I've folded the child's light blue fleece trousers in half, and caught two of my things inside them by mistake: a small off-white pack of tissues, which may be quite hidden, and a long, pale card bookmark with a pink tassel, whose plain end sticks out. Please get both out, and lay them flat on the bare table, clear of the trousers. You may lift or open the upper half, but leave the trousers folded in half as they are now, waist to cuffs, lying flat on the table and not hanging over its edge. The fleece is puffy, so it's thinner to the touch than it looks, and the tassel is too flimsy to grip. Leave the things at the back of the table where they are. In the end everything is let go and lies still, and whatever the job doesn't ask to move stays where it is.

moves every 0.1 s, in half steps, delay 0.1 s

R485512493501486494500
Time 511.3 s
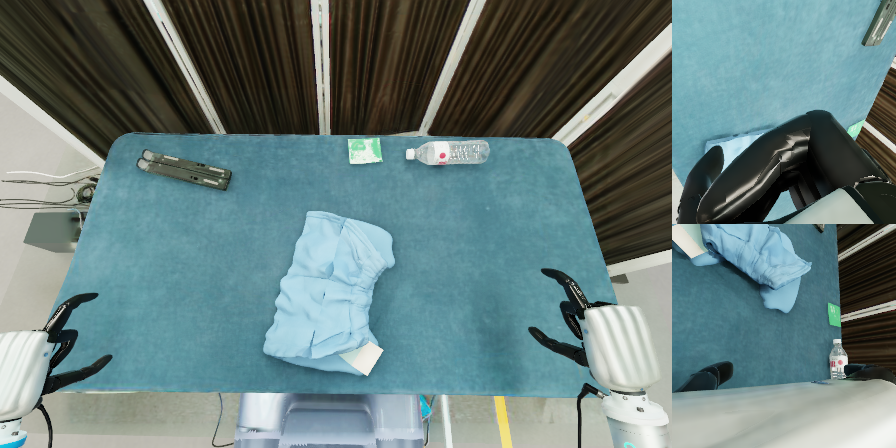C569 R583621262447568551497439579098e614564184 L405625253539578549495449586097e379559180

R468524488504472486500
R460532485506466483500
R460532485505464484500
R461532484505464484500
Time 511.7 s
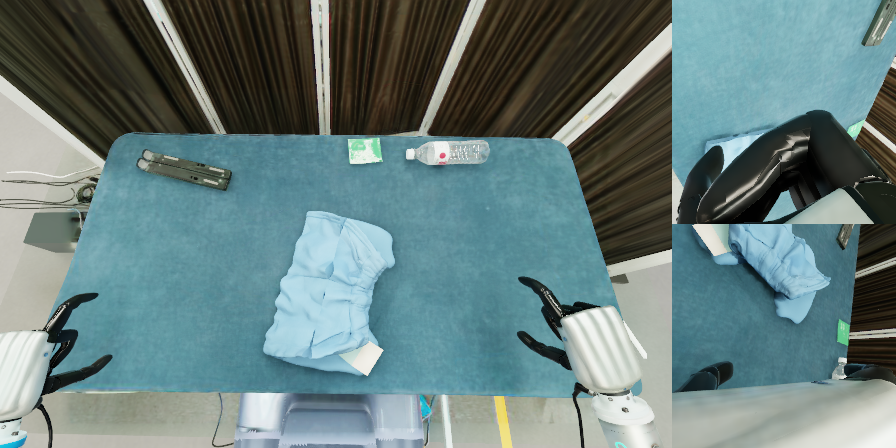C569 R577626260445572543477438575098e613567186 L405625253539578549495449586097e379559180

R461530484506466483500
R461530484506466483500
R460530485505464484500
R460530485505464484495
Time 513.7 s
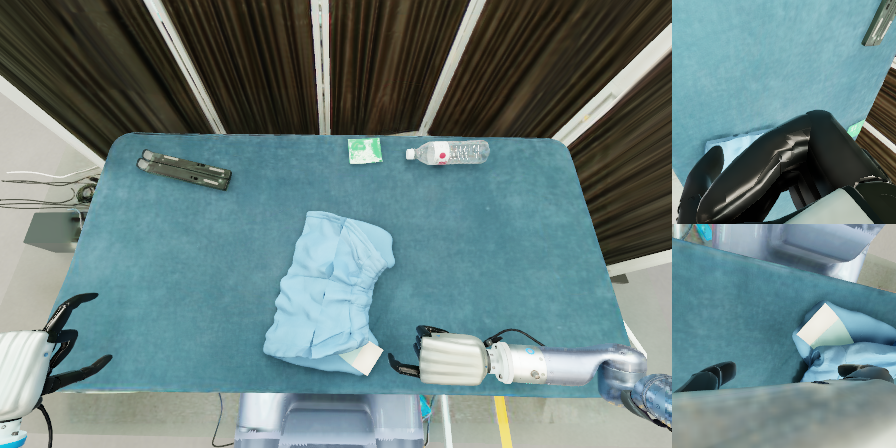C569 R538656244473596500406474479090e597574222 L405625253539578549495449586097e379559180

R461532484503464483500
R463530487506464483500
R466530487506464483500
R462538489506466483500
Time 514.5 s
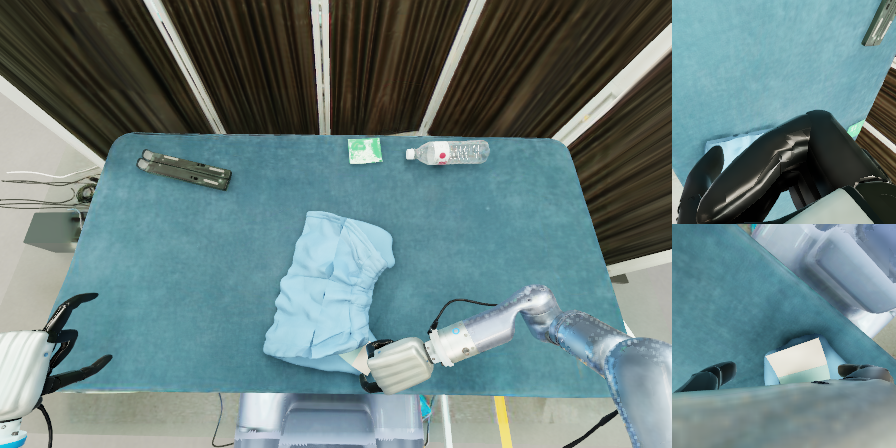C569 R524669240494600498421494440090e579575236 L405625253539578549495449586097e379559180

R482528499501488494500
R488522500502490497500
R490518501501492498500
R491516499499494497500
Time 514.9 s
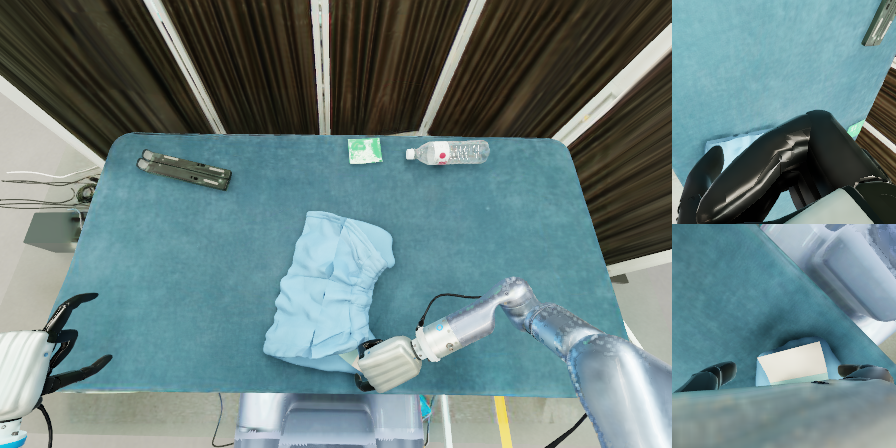C569 R521674240497600499425498434090e574579238 L405625253539578549495449586097e379559180

R489514498499494497500
R492512498502494497500
R491512499502494497500
R493512500
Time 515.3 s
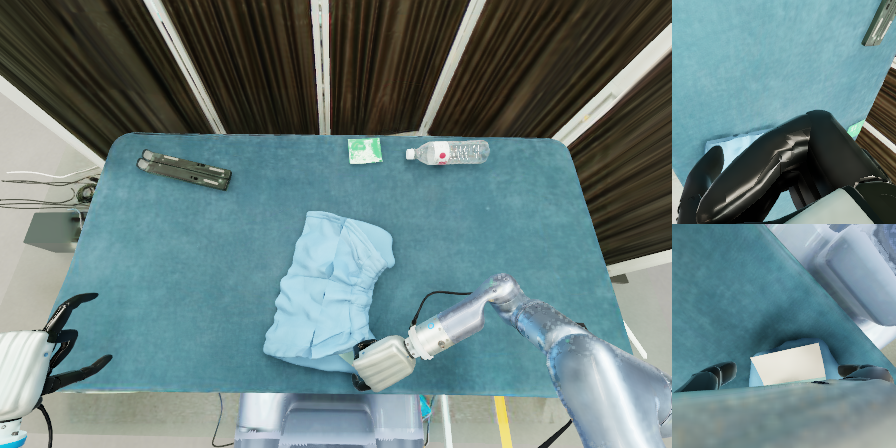C569 R519676240499600500427499431090e571581238 L405625253539578549495449586097e379559180

R497506501
hold
hold
hold
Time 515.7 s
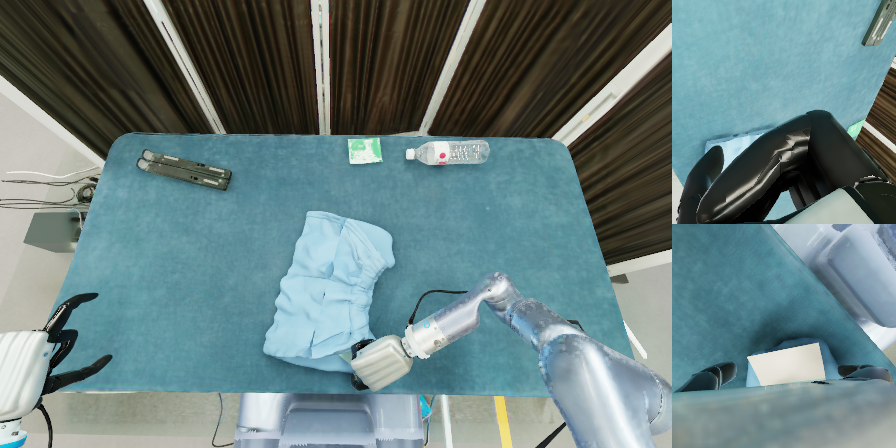C569 R519677240500600500428500431090e569583238 L405625253539578549495449586097e379559180

R498506499501492498500
R497512501501486498500
R495512501501488498500
R495512501503490499500
R496512500503492499500
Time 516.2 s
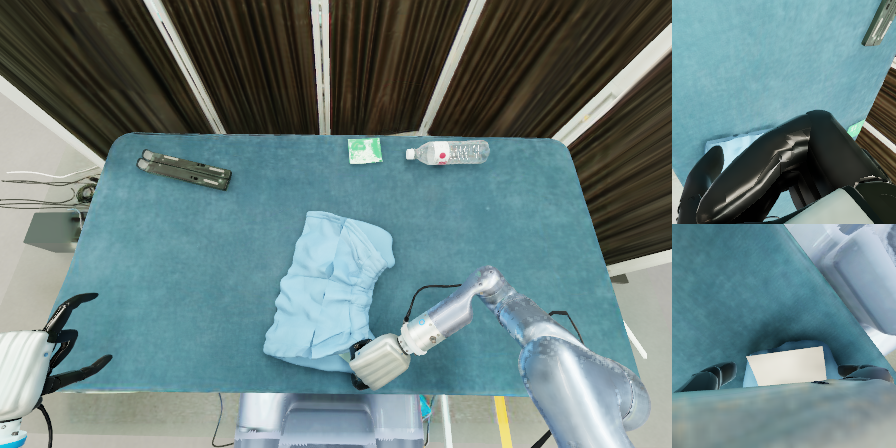C569 R518679241501600501433502426090e566586238 L405625253539578549495449586097e379559180

R498510499
R498508499
R500510500
R500510500
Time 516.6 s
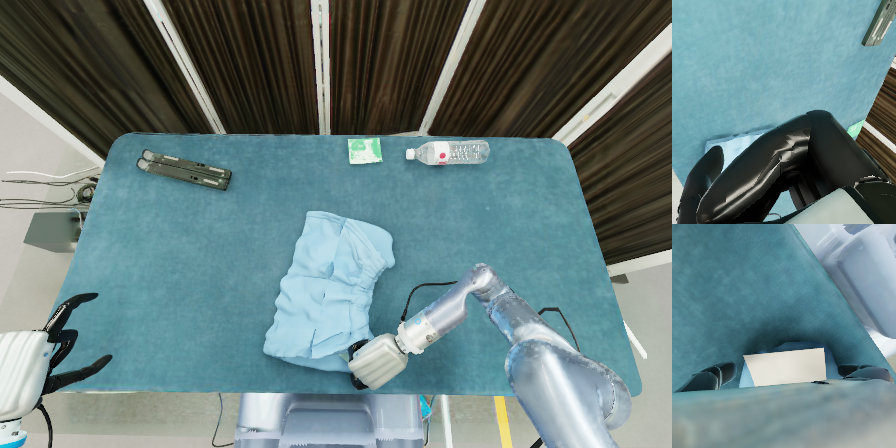C569 R518681241501600502435502424090e563589237 L405625253539578549495449586097e379559180

R500510500
R500510500
R503510499
R503510499
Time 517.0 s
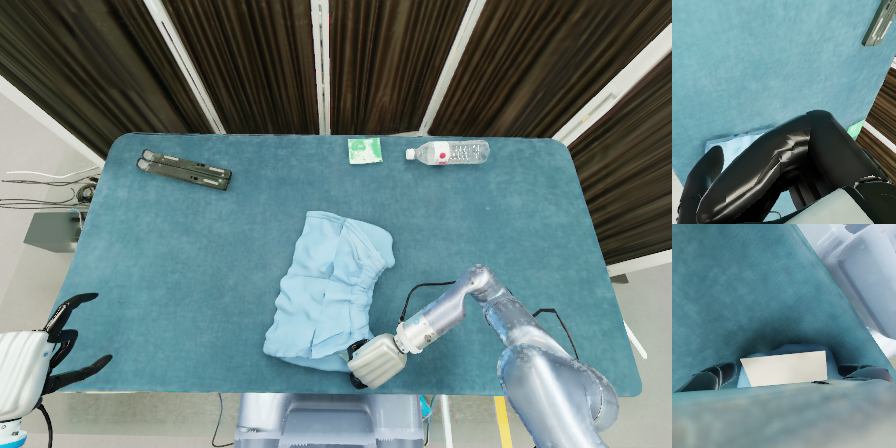C569 R518683241501600502435502424090e563591236 L405625253539578549495449586097e379559180

R500500500
R500500500
hold
hold
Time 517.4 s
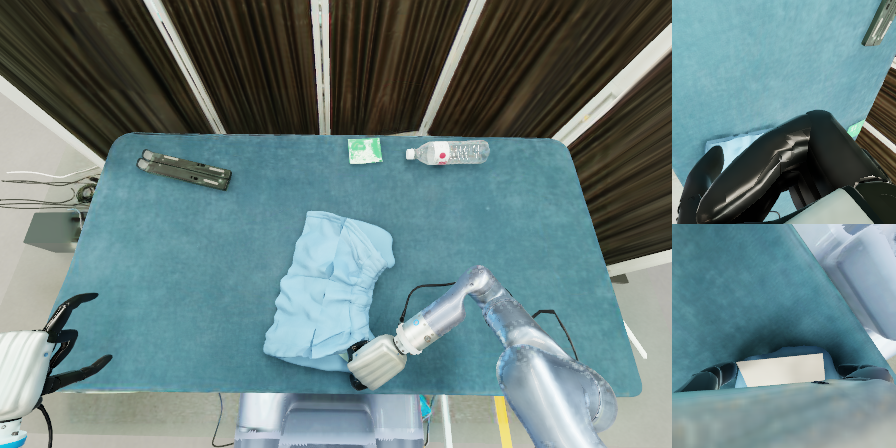C569 R518683240501600501435502424090e563591236 L405625253539578549495449586097e379559180

hold
hold
hold
hold
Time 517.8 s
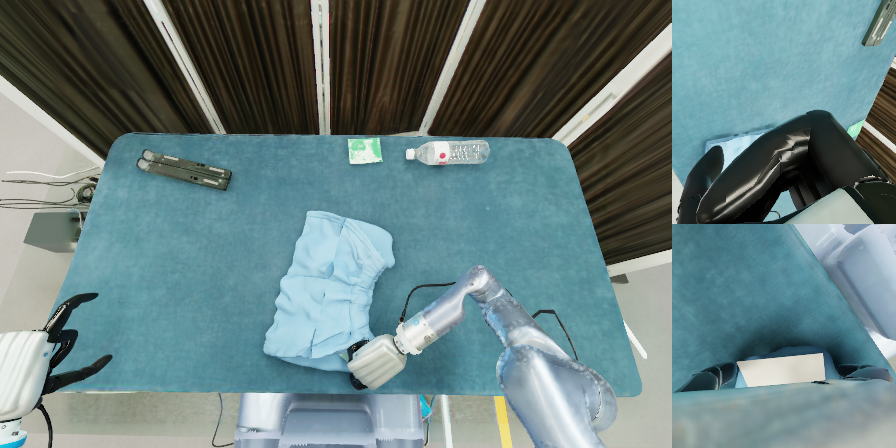C569 R518683240501600502435502424090e563591236 L405625253539578549495449586097e379559181

hold
R501498503500500500485 L525508513498512511500
R501498503500500500485 L547514526495522520500
R502496501500500500482 L565516532494528522500
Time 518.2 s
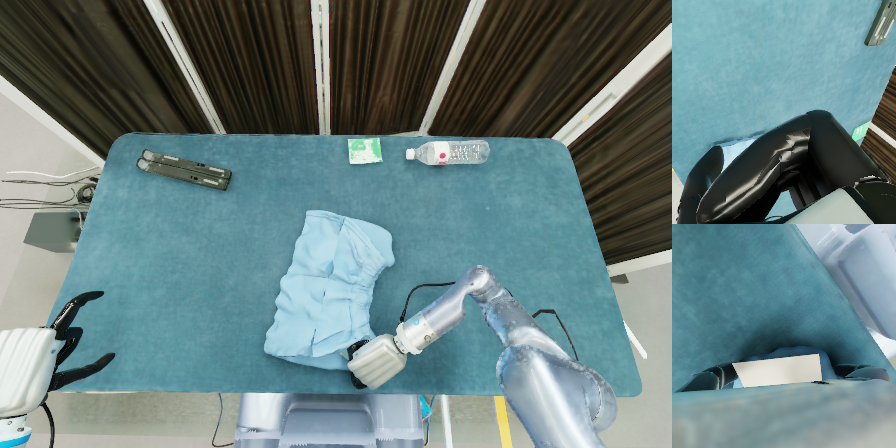C569 R518683241501600502435502424084e563591236 L407627254537581546502450587097e379559183

R500496500500498500482 L564516534494528522500
R502496501500498500468 L564516534494528522500
R500496500500500500468 L562514533496528523500
R503498495499500502460 L560516532496528523500
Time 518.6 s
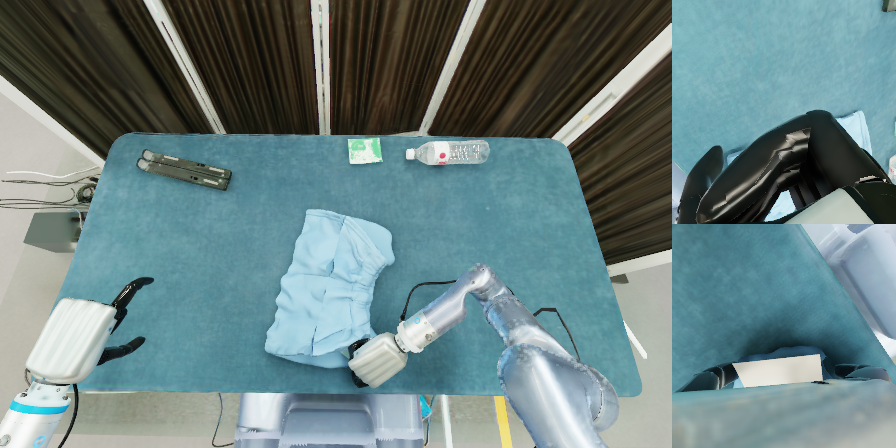C569 R518682241502600502435503424084e563591236 L420630261530588536527456586097e380556191

R506498494499500502460 L560516532494528522500
R522498483500500500460 L560516532493528524500
R535496472 L561516530495528525500
R553496469 L563516526494528522500
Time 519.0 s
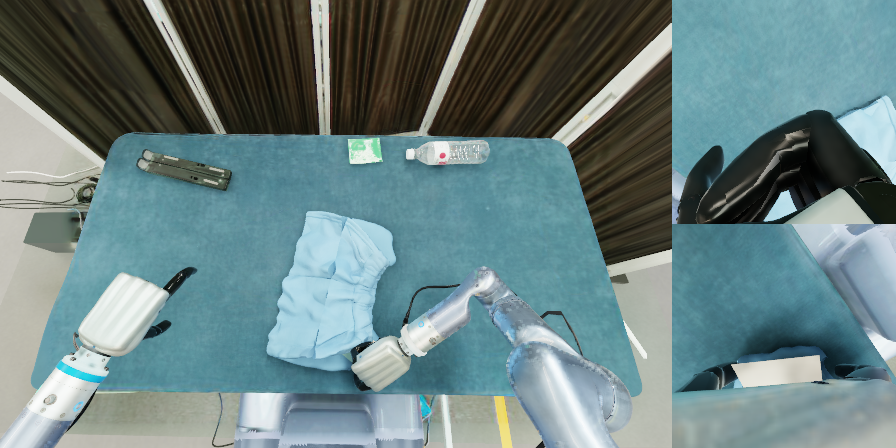C569 R521682239501600503436503424084e566589237 L432634267520594527550466580097e382553201

R560498470498502499490 L564518525494526522500
R569500474498508499490 L563518524495526525500
R573500479497512501490 L563518519494526522500
R549500488498508499490e521500492 L540510510496516511500
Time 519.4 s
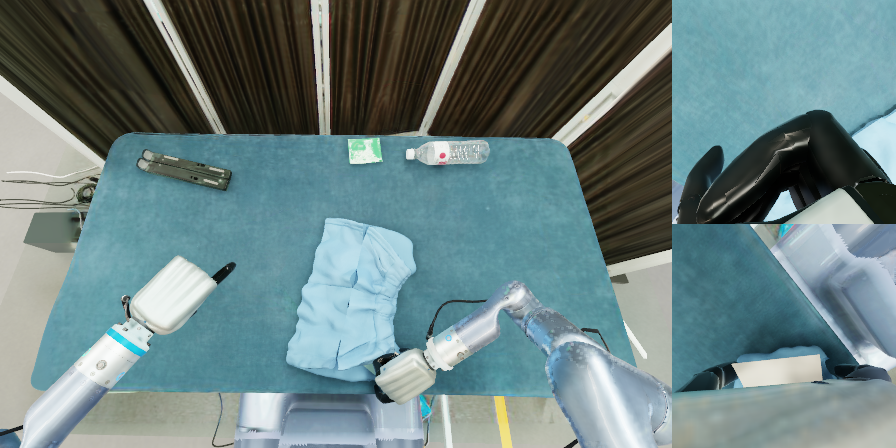C569 R533682234501600503433503426084e574585235 L444638272508598520569480569097e387551212

R547500488498508499490e518500490 L537510508495516513500
R558498488499510502490 L548516510495522520500
R553500490500508500490 L543510510496518514500
R551498493498516499490 L545514506496518514493
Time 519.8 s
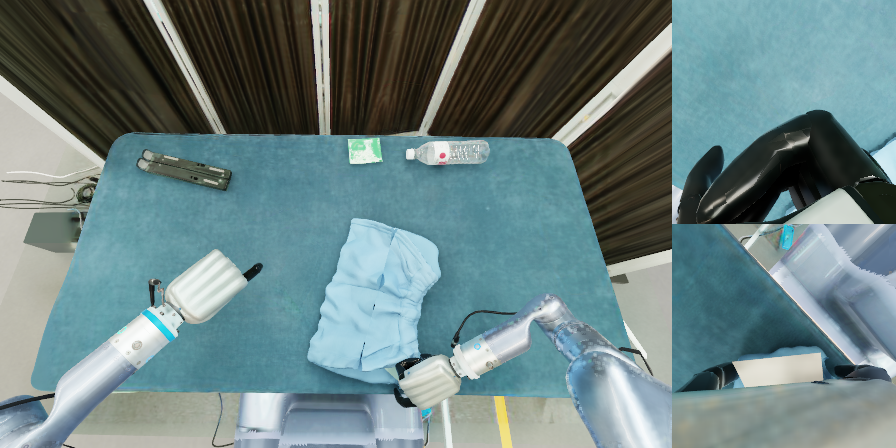C569 R543682232501600502429503430084e580586232 L452640274500599517579490560097e392548219

R558498493499526502490 L551520508495522520493
R569500494500534500490 L567520505494528522492
R563500500500536500490 L567522505493528524495
R550500506500538500490 L569524502493526524493
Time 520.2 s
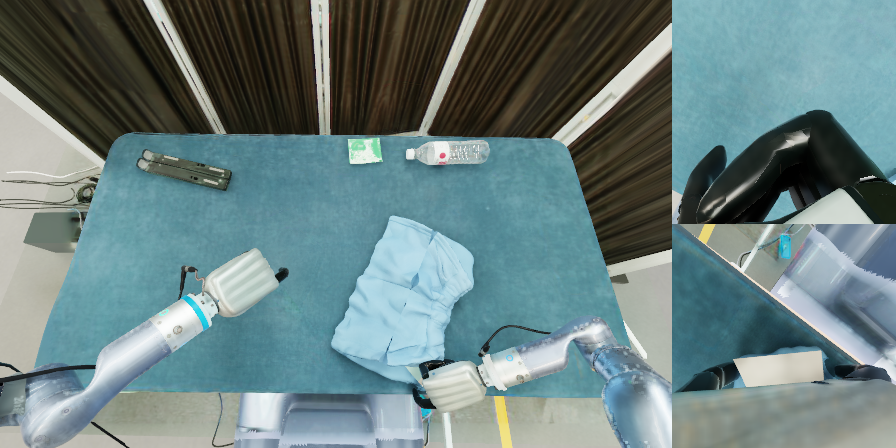C569 R555682230502600502417502444084e588586225 L463644275488598515589504546089e401546228

R543500507500540500490 L567524498493526524500
R532500510500540500490 L566526495493526524494
R524500510500538500490 L564526494495528525500
R518500513500538500490 L565526492493528524493
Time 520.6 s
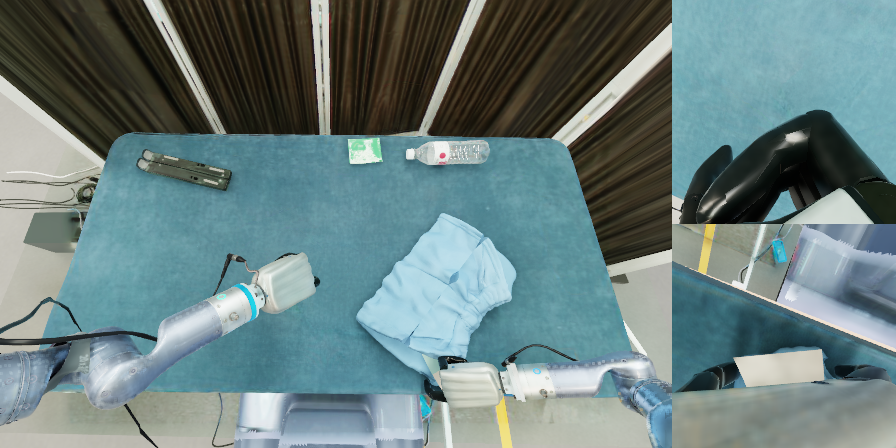C569 R563682232502600501405502468084e596585218 L476649275474595515594521528080e416543238

R515502514500540500490 L564524494492528525495
R512502514500540500490 L564524494493526526493
R511502513500536500490 L560524494496524523500
R508500510500522500490 L539516493496516514500
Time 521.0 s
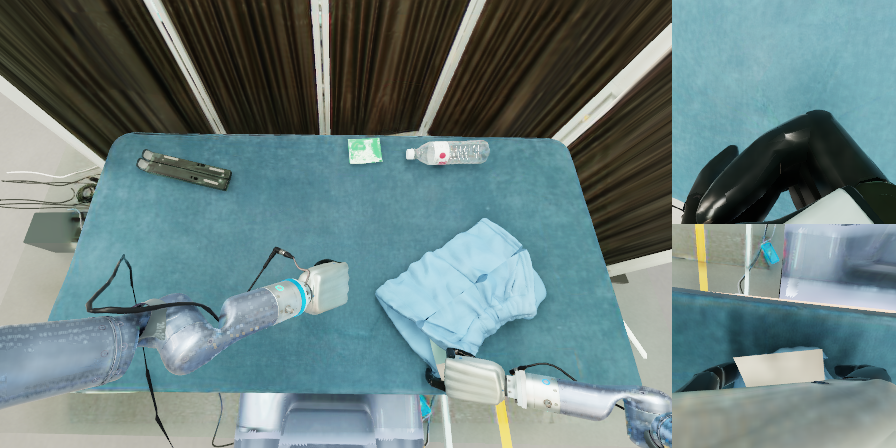C569 R565682234502600501400502494084e601582213 L490653274461591517592538509069e434541243

R505500508499518502490 L531514495497514512496
R502500508499520502490 L532512498497514512500
R503500507500518500490 L534510494496514511500
R504500505500514500490 L525508497497510510500
